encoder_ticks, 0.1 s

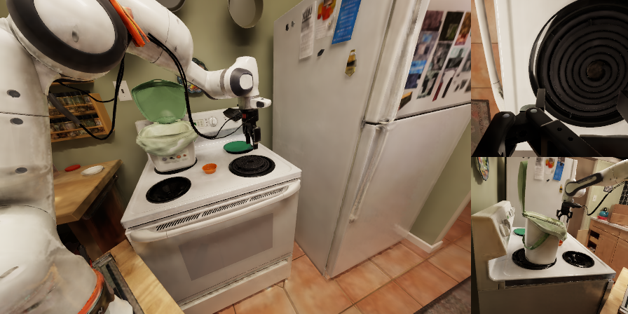R joints -4 19 1 -94 0 115 31, 663 -36 134, 2 0 -100, 56 83 1, 76. Camera 98 -396 394, 70 57 -42, 60 -80 -9
2004,2264,2055,982,2048,3362,2397,76

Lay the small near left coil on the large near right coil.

2004,2279,2055,1007,2048,3340,2397,76
